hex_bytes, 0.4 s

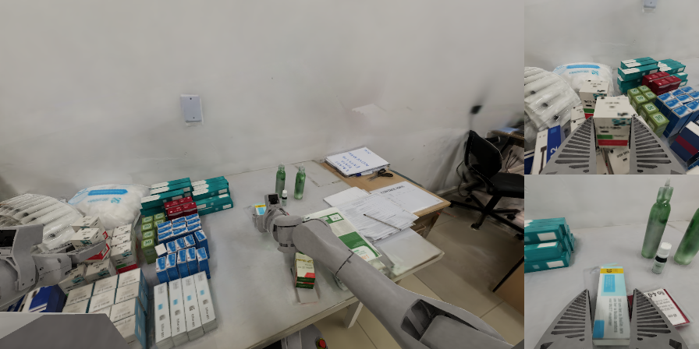R 21 581 657, -17 56 81, 98 0 21, 74. L -461 469 396, -6 52 85, 100 0 8, 60. Base. Camera 613, 1 51 86, 100 -2 0

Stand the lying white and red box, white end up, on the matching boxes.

8168009117F98087FE7A77EC7FF815800800800552800800800
